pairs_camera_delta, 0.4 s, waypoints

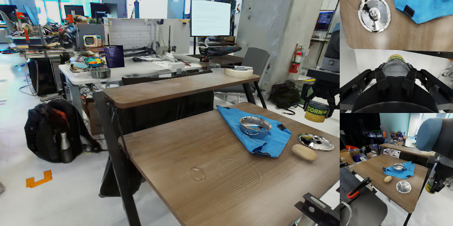R 544 -7 757, -4 91 42, -59 -36 72, 61. Camera 340, 4 -90 -43

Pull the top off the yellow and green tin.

position x=+3 y=-9 z=-2 rotation rx=+0.4 ry=+0.1 rz=-0.1 grip=-39
